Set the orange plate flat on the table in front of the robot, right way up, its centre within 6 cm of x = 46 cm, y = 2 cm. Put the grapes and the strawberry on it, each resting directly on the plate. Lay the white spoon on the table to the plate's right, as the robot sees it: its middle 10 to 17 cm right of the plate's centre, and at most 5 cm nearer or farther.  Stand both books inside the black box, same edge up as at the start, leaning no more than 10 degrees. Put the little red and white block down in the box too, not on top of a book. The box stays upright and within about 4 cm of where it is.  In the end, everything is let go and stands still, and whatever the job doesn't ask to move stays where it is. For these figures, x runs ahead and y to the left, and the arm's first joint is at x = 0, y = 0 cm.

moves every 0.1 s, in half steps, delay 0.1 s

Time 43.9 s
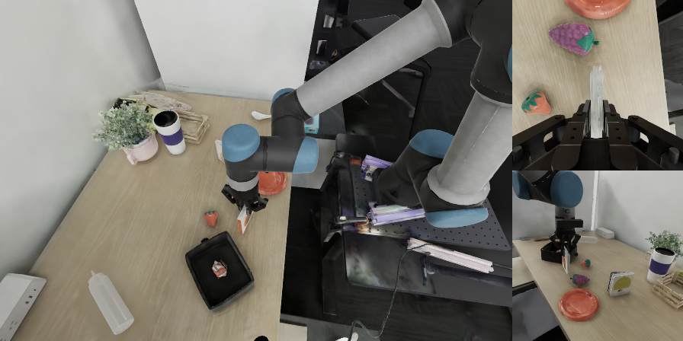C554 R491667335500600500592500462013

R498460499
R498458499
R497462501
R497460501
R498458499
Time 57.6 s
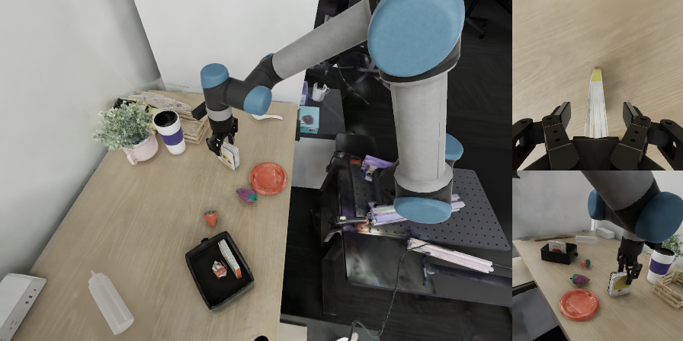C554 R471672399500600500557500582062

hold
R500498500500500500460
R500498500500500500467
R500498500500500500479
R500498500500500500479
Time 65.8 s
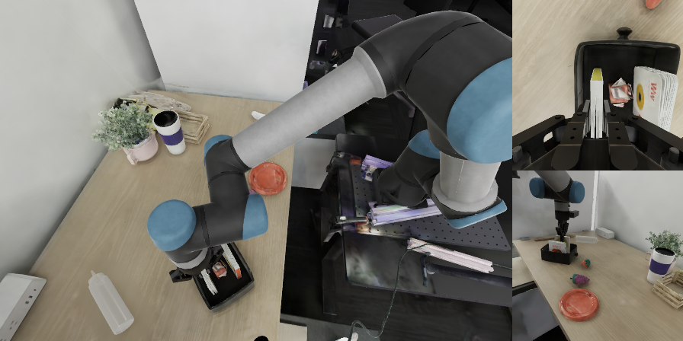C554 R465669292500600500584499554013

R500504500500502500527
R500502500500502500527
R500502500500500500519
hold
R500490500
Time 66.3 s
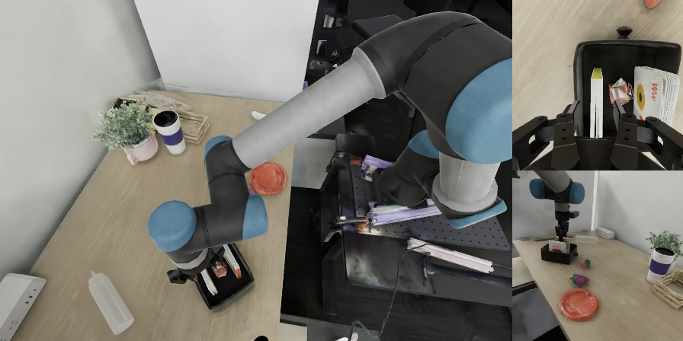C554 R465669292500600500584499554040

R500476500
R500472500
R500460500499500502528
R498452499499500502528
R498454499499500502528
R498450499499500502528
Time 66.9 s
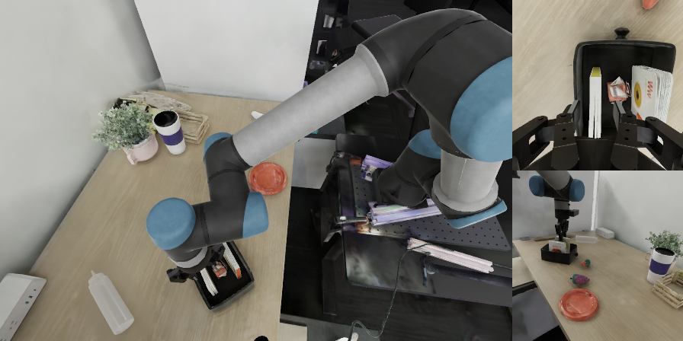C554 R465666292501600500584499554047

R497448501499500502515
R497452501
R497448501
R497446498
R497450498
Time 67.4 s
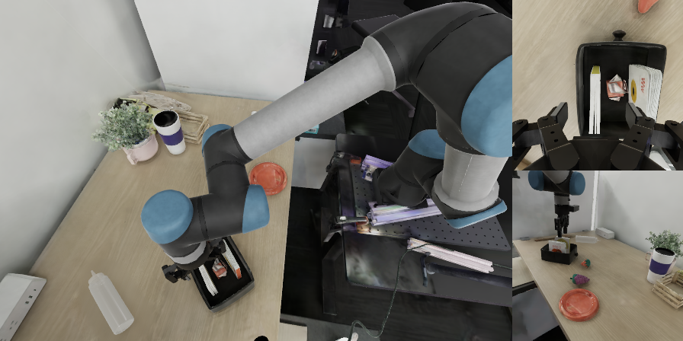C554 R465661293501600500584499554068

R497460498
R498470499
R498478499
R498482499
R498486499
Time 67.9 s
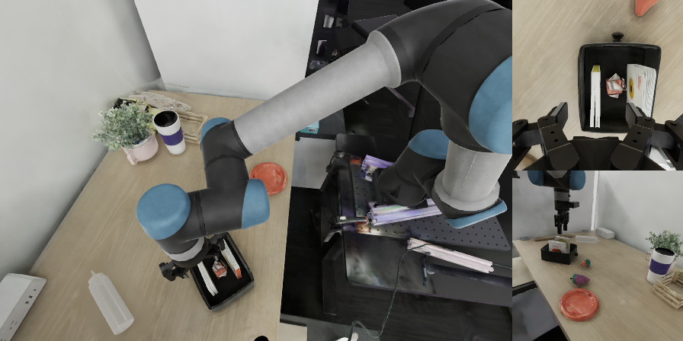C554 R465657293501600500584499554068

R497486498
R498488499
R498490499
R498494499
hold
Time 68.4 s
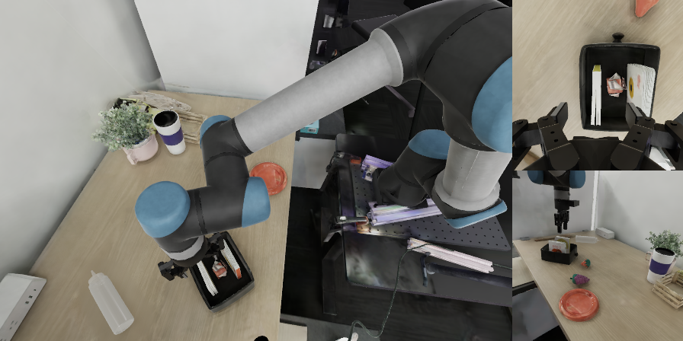C554 R465655292500600500584500554068

hold
hold
hold
R502504501
R502504501
R502504501
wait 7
R486526560500508500500
R468582690500528500500
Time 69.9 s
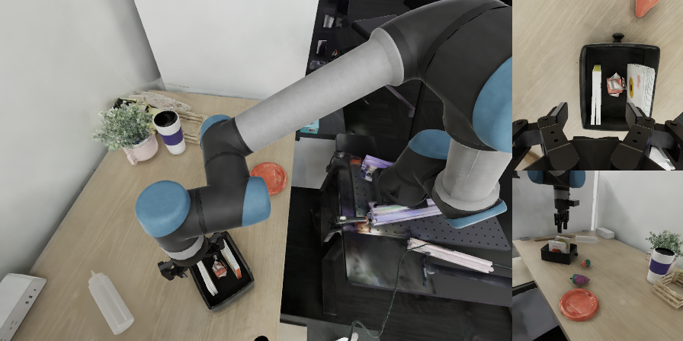C554 R465655293500600500584500554068

R470580687500526500500
R477622788500542500500
R488598729500534500500
R502596730500534500500
R508568661501524498500
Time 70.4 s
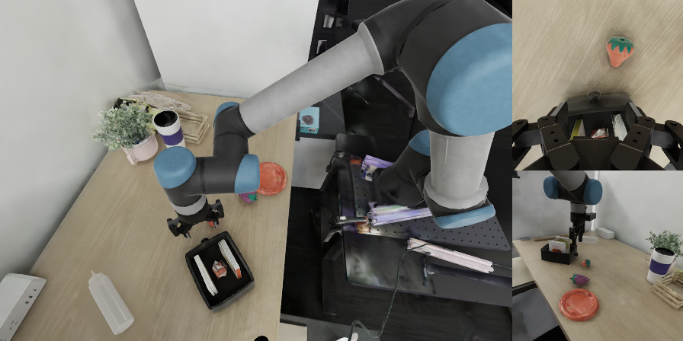C554 R461668323500600500592500540068

R508544607501516498500
R508526559501508498500
R504514528
R501508513
R501504506
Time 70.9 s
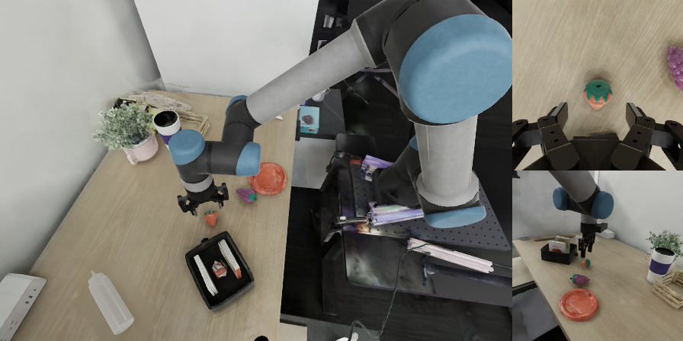C554 R462674339500600500595500532068

hold
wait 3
R498512499500506500500
R499524502500514500500
R499526502499514502500
R499534502499516502500
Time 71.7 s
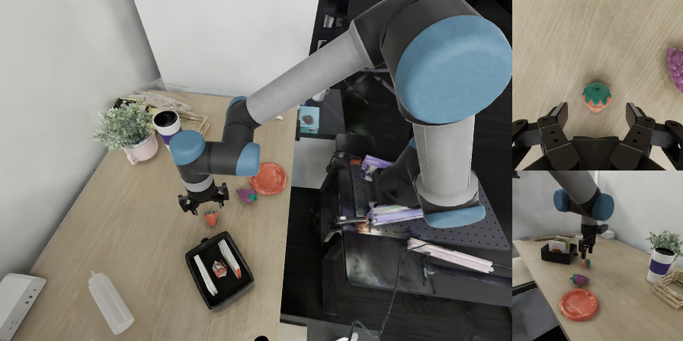C554 R462676340500600500595499530068

R499538502499516502500
R499534502500512500500
R499538502500510500500
R499538502
R499536502
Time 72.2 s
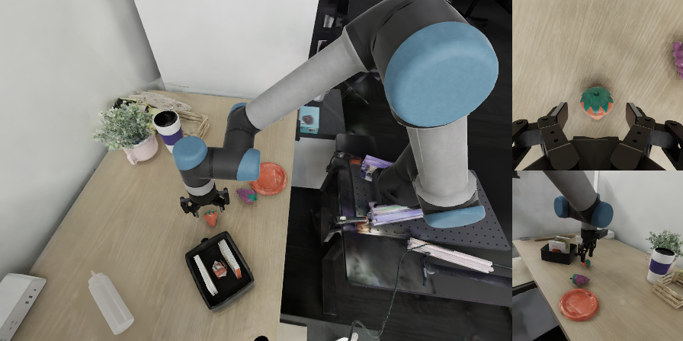C554 R462681340500600500597500524068

R500536500
R500534500
R500534500
R500528500
R500518500
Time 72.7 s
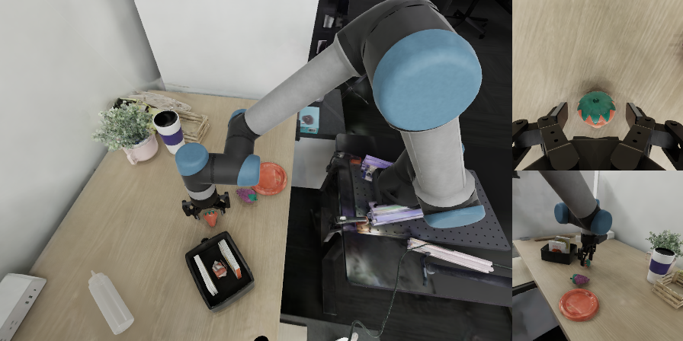C554 R462687340500600500597500523068

R500512500
R500506500
hold
R500500500500500500460
R500500500500500500460
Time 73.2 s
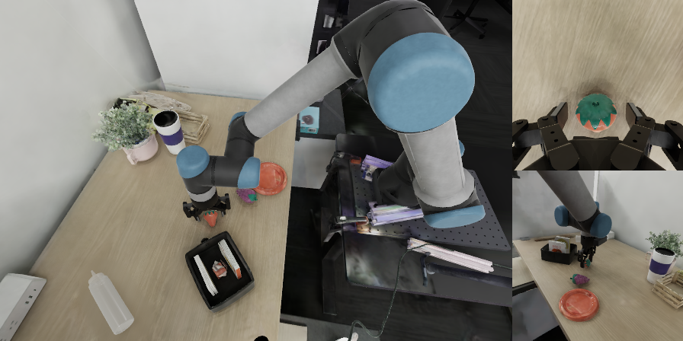C554 R462689340500600500597500522068

R500500500500500500460
hold
R500500500500500500460
R500500500500500500460
R500500500500500500460
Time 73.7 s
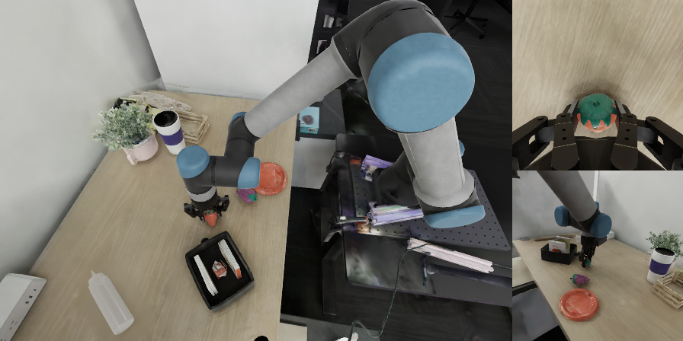C554 R462689340500600500597500522040

R500500500500500500461
R500500500500500500461
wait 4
R500488500
R500476500
R500466500
R500456500
R497448501
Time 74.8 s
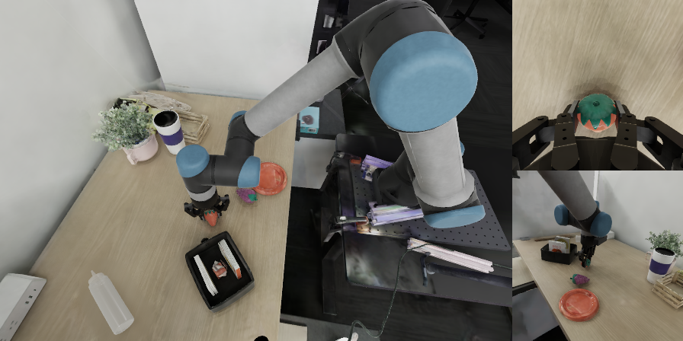C554 R462687340501600500597499522039

R496446500
R496456500
R496466500
R496476500
R496482500
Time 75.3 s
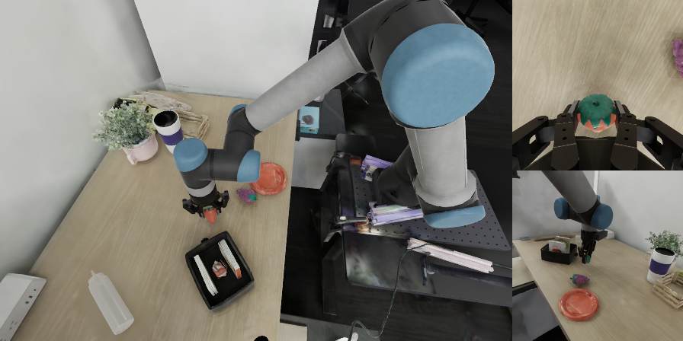C554 R462682340501600500597499522039

R494486501
R496490500
R496492500
R497496501
hold
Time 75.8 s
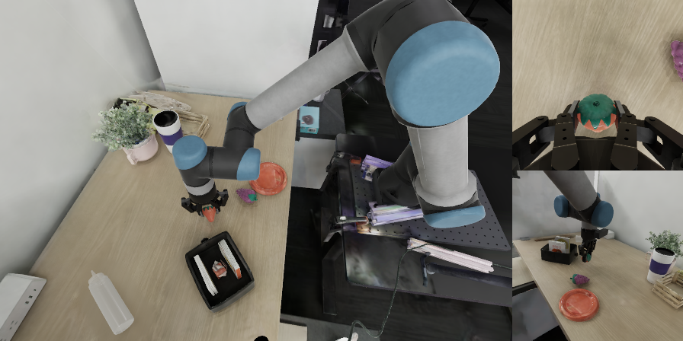C554 R462680340500600500597500522039

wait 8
R506500509498498499490
R521494530498492499490
R543486563500486500490
R571476597500476500490
R598468626500470500490
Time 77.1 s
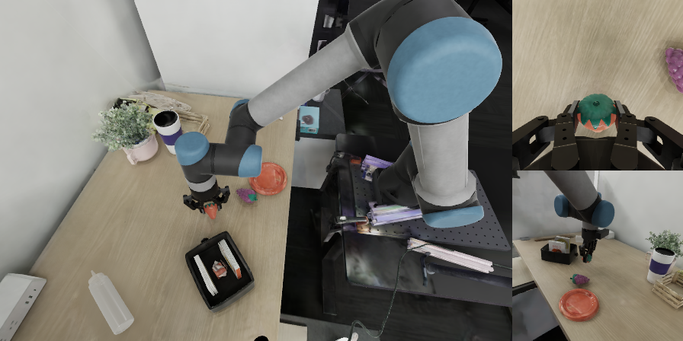C554 R464679344500600500597500525039

R624464644500462500490
R646464651500458500490
R661466646500456500490
R665472632500456500490
R659478612500460500490
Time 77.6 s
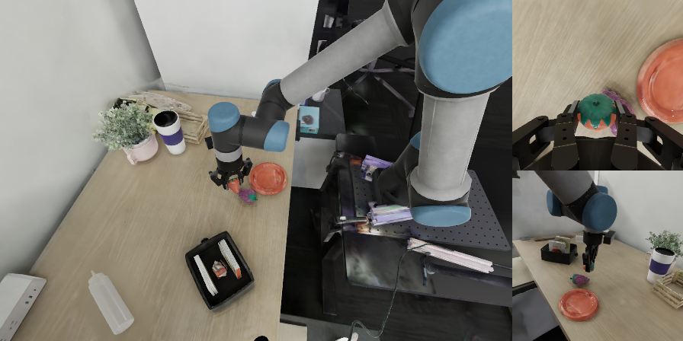C554 R482675365501600500590500543039

R639484587500466500490
R606490560500474500490
R571494537500484500490
R542496519500490500490
R522496509
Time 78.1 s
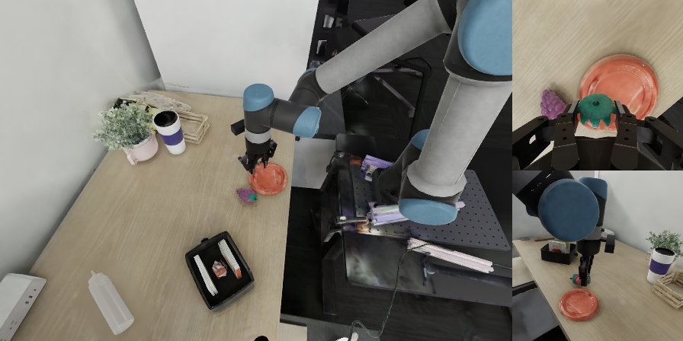C554 R500673377501600500582500557039

R510498504
R503498502
hold
hold
hold
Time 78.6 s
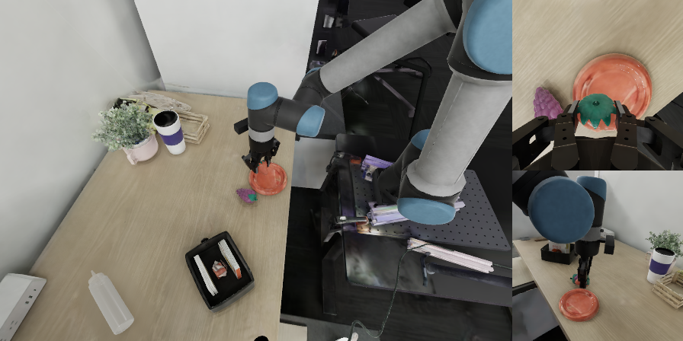C554 R503672378501600500581500559039

R500510500
R503522499
R503526499
R503536499
R503542499
R503540499
R503542499
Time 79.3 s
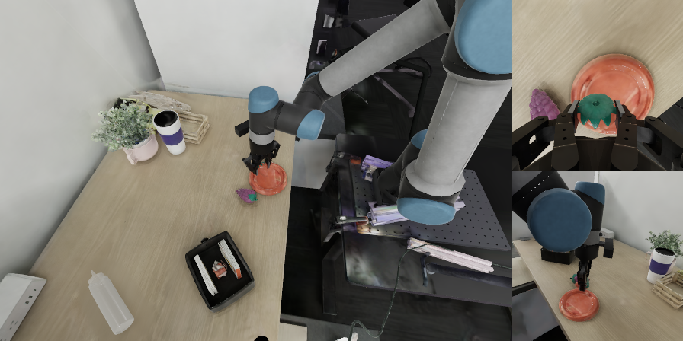C554 R503676378500600500581500559039

R503546499
R501540498
R500544500
R500544500
R501540498
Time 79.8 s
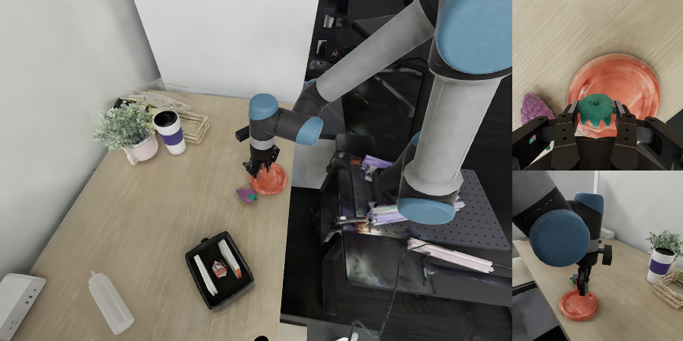C554 R503681378500600500581500559039

R501534498
R501528498
R501522498
R501518498
R501514498500500500519
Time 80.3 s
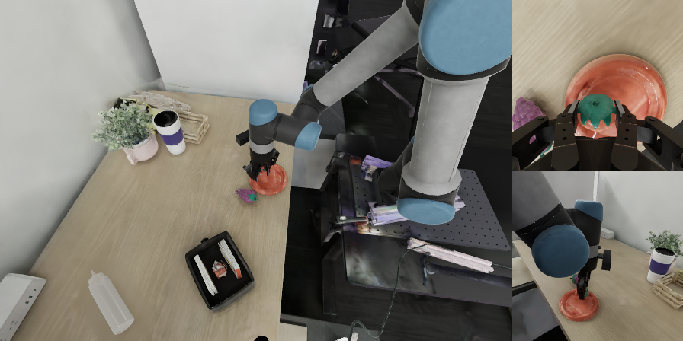C554 R503686378500600500581500559039

R501512498500500500519
R503508499500500500519
R503508499500500500519
R503506499498500499516
R501506498
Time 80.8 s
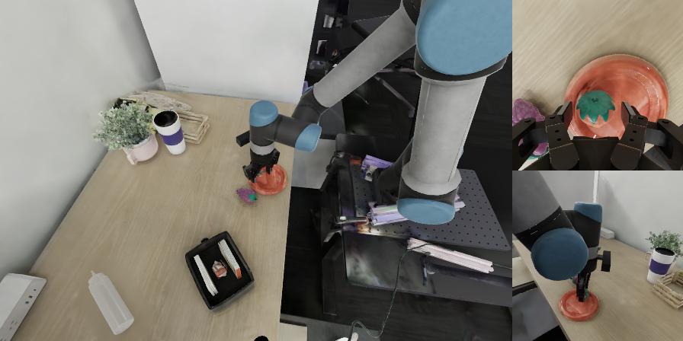C554 R503686378500600500581500559058

R501504498
R501504498
hold
hold
hold
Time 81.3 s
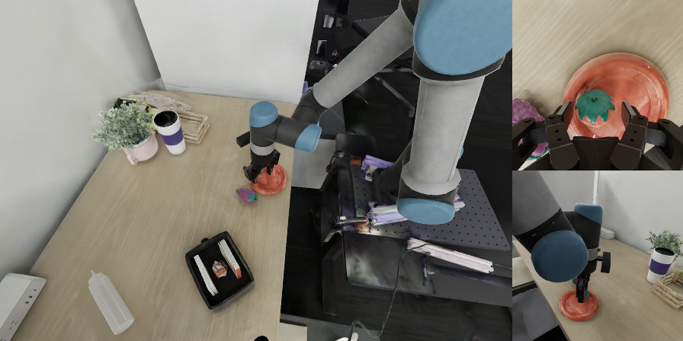C554 R504687378500600499581500559058

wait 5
R500486500
R500474500
R500470500
R499462502502500501517
R499458502502500501517
R499462502502500501517
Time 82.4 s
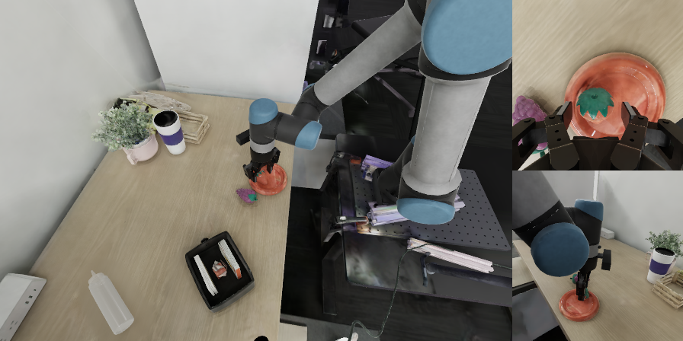C554 R504684378501600499581500559058

R498458499502500501517
R498456499
R498460499
R498468499
R498478499
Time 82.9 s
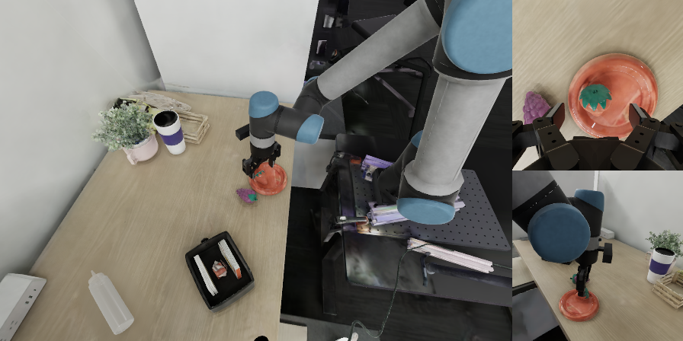C554 R503679378500600500581500559075

R500488500
R500492500
R501496498
R500496500
R499498497
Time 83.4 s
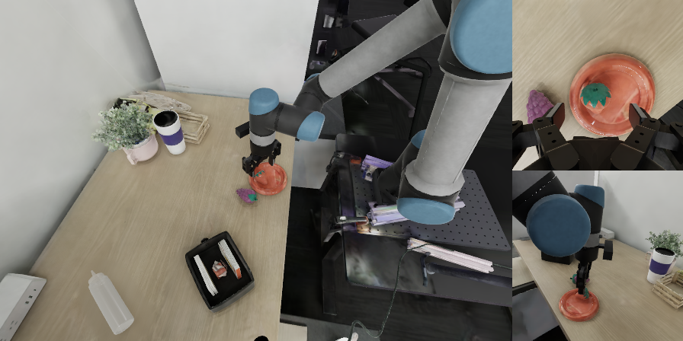C554 R503677378500600500581500559075

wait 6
R498502496498494499500
R489502484498480499500
R477504465498458499500
R463506442500434500500
R455508422500414500500
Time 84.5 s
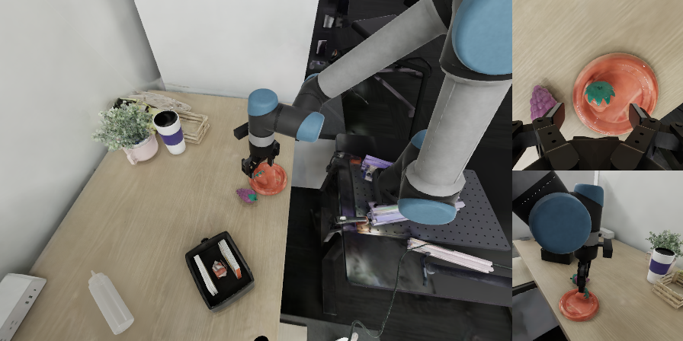C554 R502676376500600500576500565075

R449510409500402500500
R449510404500400500500
R455510410500408500500
R466510429500428500500
R479508451500452500500
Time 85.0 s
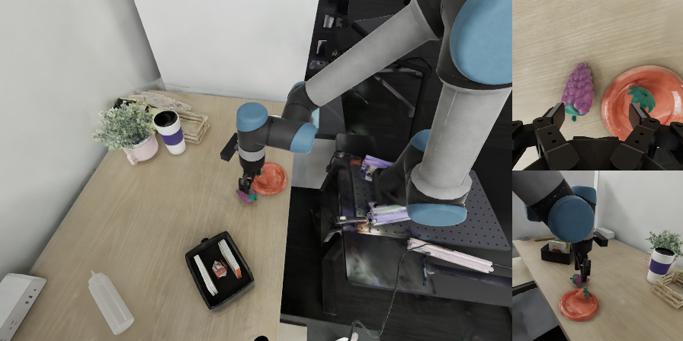C554 R495677364500600500538500592075

R488506471500472500500
R493504484500484500500
R495502492500492500500
R497502498
hold
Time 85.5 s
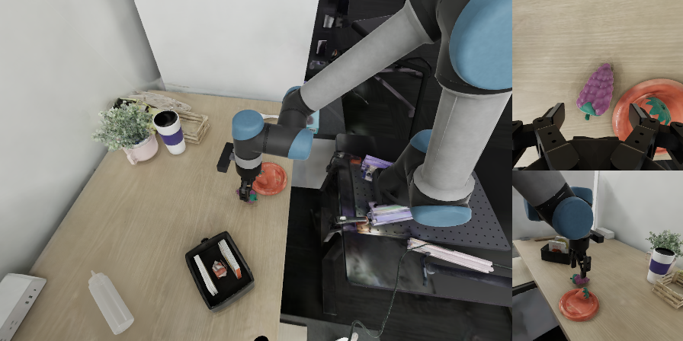C554 R493678359500600500522500597075

hold
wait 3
R497512501500498500500
R494524501500492500500
R494526501500492500500
R494534501500492500500
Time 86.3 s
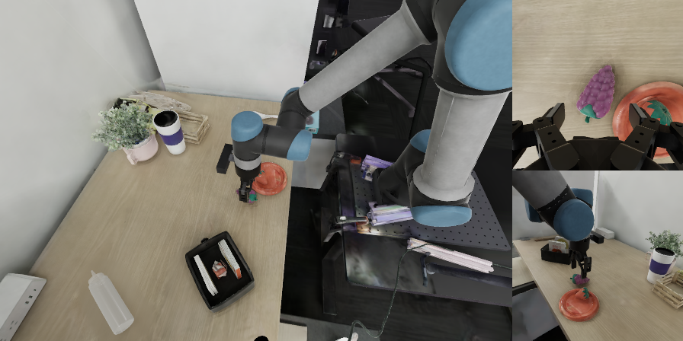C554 R493679359500600500520500598075

R497538501500494500500
R497536501
R500540500
R503542499
R503538499
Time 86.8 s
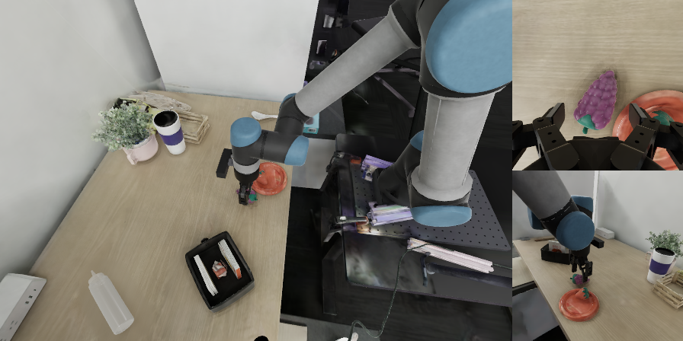C554 R492684359499600500518500598075

R504528498
R504520498
R506512499
R506506499
R506504499499500497460
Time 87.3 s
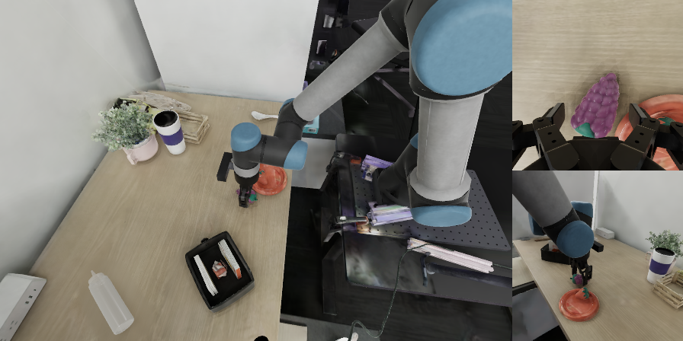C554 R492688359499600500517500598075

R506502499499500497460
R503502499499500497460
hold
R500500500500500500460
R500500500500500500460
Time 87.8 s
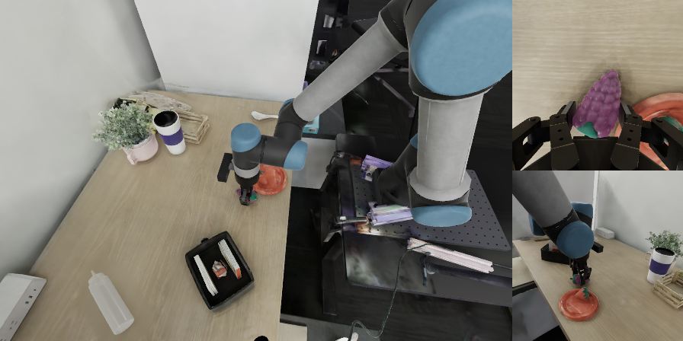C554 R492689359500600500517500598048

R500500500500500500460
R500500500500500500460
R500500500500500500460
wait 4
R498488499
R498476499
R498474499
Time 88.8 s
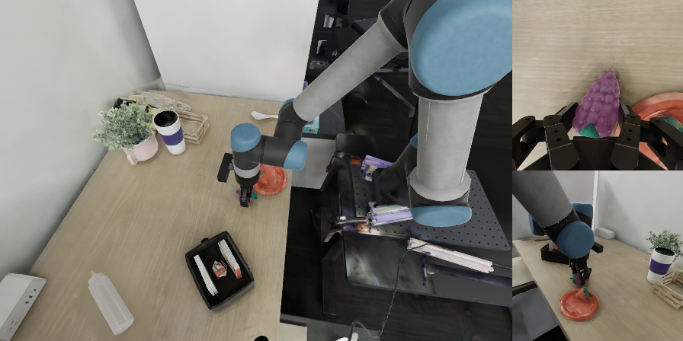C554 R492689359501600500517500598047

R497464501
R497458501
R497464501
R497460501
R497456501
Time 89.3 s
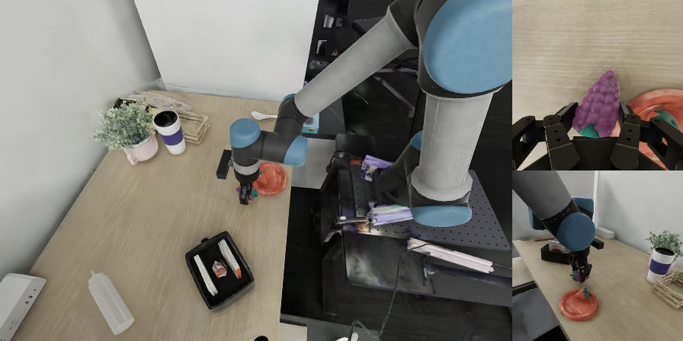C554 R492684359501600500517500598047

R497462501
R499458502
R499456502
R499462502
R497458501
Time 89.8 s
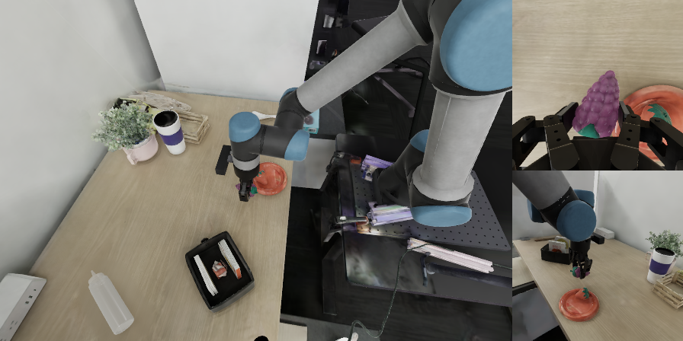C554 R492679359501600500517500598047

R497456501
R497462501
R497470501
R497480501
R499486502
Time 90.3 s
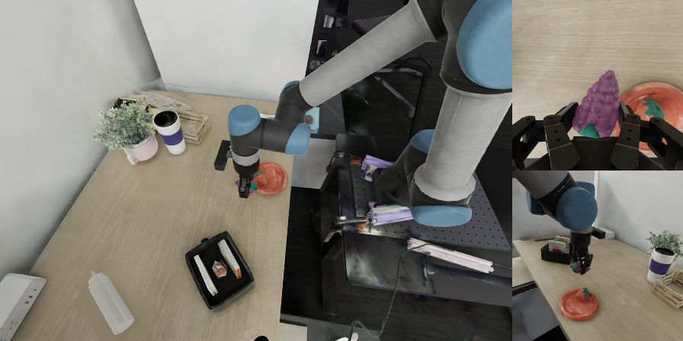C554 R492674359501600500517500598047

R499490502
R500494500
R500496500
hold
hold
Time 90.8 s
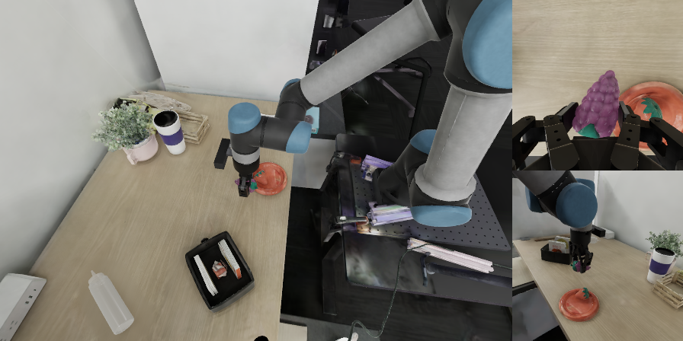C554 R492672359501600500517500598046

hold
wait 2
R528502539
R593506615
R662510675
R649508657
